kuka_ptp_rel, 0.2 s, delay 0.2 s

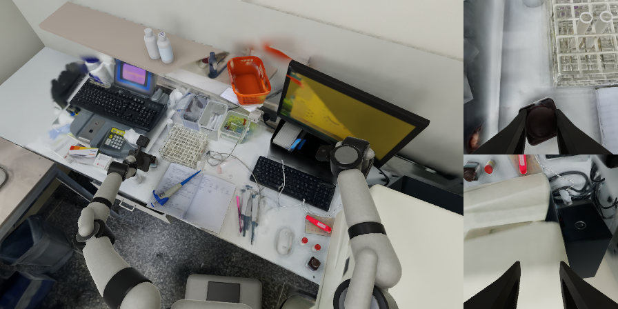R joints -126 41 -114 -67 23 33 -90, 409 -383 406, -10 -33 -94, 88 -46 6, 36. L joints -52 44 -54 -54 57 23 -23, 600 364 70, 61 -22 -76, -34 -94 0, 27. Camera 68 -35 1128, 48 3 -88, 8 -100 1

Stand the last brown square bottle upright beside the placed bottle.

R: GRIP(36.4)
L: PTP_REL {A1 -3.96, A2 3.42, A3 -1.59, A4 -4.69, A5 2.16, A6 3.01, A7 -0.59}
L: GRIP(0.0)
